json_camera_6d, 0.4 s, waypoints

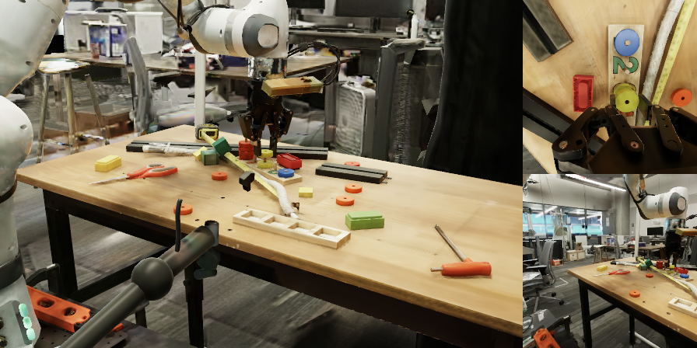R 9 -55 1440, -1 96 30, -83 16 -53, 35. Camera 437, 0 -95 -30
{"arm": {"position": [0.009, -0.055, 1.440], "rotation": [0.557, 0.251, -0.792, -0.830, 0.156, -0.535], "gripper": 0.035}}

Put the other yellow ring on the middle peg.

{"arm": {"position": [0.008, -0.043, 1.441], "rotation": [0.557, 0.252, -0.792, -0.831, 0.159, -0.533], "gripper": 0.012}}
